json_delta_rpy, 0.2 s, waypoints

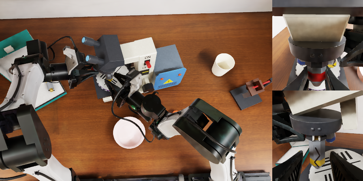R 355 105 167, 71 71 5, 69 -66 -30, 44. L 383 166 191, 23 -91 -36, -97 -25 0, 25. Camera 24 44 888, 37 -3 -93, -4 -100 1

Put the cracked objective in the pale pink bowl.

{"right": {"position": {"x": 5.6, "y": 6.9, "z": -3.9}, "rotation": {"roll": -0.7, "pitch": 0.4, "yaw": 0.4}, "grip": 0.48}, "left": {"position": {"x": 0.0, "y": -0.1, "z": 0.1}, "rotation": {"roll": -0.1, "pitch": 0.1, "yaw": 0.0}, "grip": 0.16}}
